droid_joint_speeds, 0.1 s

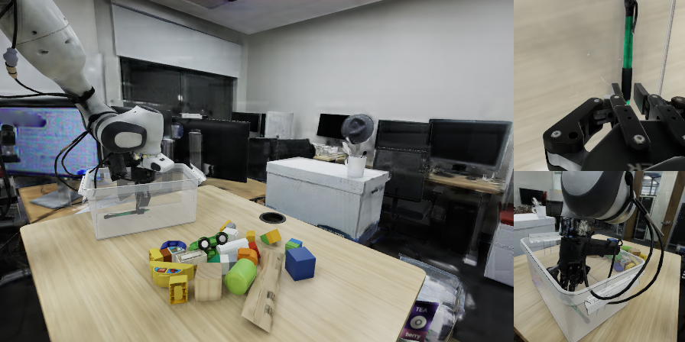R joints 13 22 1 -122 23 145 15, 554 171 21, -3 23 -97, 34 92 21, 22. Camera 147 -606 371, 79 57 -24, 60 -80 5

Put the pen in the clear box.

[0.01, -0.34, -0.08, -0.04, -0.13, -0.31, 0.10, 0.43]
